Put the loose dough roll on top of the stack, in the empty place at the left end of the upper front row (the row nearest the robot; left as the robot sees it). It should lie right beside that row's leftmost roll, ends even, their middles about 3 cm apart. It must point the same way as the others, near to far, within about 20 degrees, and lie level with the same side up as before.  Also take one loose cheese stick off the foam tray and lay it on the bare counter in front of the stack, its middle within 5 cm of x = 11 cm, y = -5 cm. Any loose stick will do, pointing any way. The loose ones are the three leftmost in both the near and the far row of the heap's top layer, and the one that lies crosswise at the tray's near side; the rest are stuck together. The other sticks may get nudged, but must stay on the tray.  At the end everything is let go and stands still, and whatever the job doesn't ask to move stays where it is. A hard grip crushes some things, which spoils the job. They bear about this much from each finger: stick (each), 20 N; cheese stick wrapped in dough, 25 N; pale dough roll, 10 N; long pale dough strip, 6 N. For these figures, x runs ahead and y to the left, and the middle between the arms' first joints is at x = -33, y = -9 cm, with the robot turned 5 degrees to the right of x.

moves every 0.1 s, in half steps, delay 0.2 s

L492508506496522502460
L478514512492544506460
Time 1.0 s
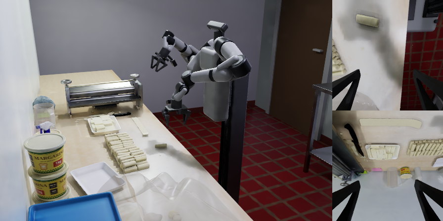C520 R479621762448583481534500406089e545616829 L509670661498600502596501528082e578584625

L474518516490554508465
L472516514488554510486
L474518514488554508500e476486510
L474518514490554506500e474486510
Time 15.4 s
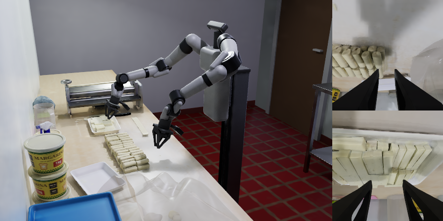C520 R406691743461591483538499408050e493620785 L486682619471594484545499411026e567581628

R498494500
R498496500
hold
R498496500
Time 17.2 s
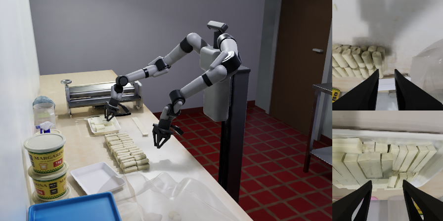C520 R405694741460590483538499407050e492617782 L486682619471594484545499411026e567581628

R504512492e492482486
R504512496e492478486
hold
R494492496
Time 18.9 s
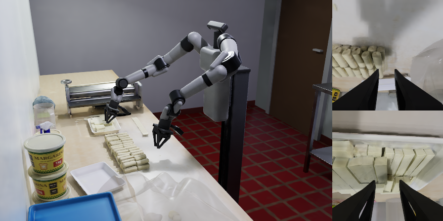C520 R406697739461590483538499408036e490615779 L486682619471594484545499411026e567581628

R508512506500502496500
R504506504
R506508502
R508510500
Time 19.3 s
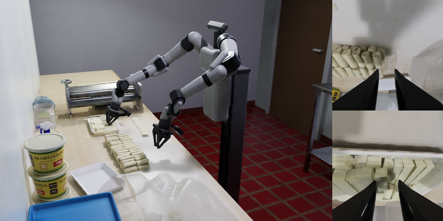C520 R408700740463591484538499408035e490614779 L486682619471594484545499411026e567581628

R506510502500500498500
R508508500500500498495
R508510500500500498495
R508510502502500498492e498496496
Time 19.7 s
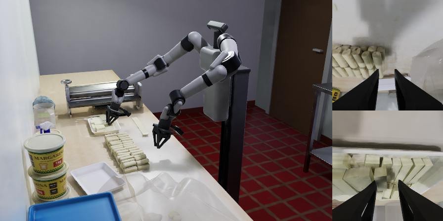C520 R408700739463591483538498408033e490614778 L486682619471594484545499411026e567581628

R506508502502500498492e498496496
R502504504500502498492
R498498500500502500492
R502502500500500500494
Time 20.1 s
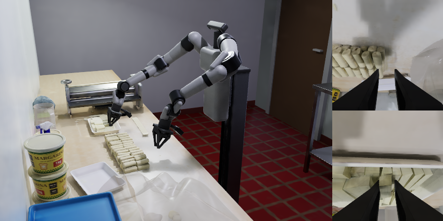C520 R409702740464592483538498408020e491614778 L486682619471594484545499411026e567581628

hold
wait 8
R500500500500500500495
R500498500500500500495
R500490500500500500495
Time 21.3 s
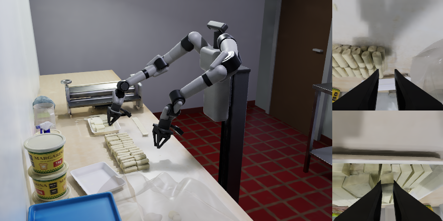C520 R409702739464592483538498408016e491614779 L486682619471594484545499411026e567581628

R500480500500500500506
R500464506
R500448508
R500444508
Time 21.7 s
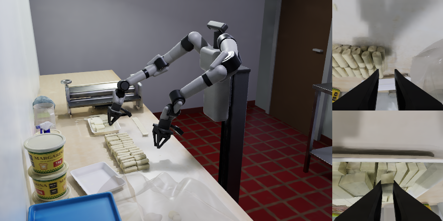C520 R411698738465592482539496408016e491612781 L486682619471594484545499411026e567581628

R502452508
R502476510
R498492510
R498498508
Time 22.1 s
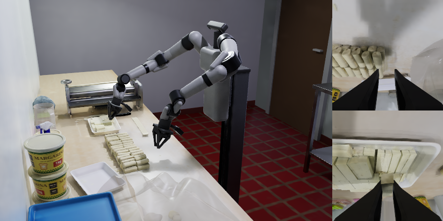C520 R411691738464591482538497408016e491609785 L486682619471594484545499411026e567581628

R498498506
R498498506
R498498506
R498498504
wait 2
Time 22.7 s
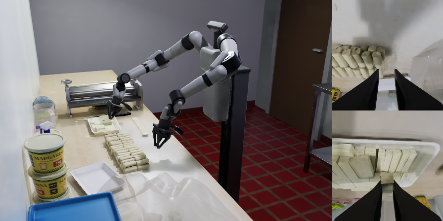C520 R412691738464592483538498408016e492608787 L486682619471594484545499411026e567581628

hold
R522498488
R544496474502496500500
R570498455498494498500
R580500449498494500500
R591500437498492500500
R597506429500492498500
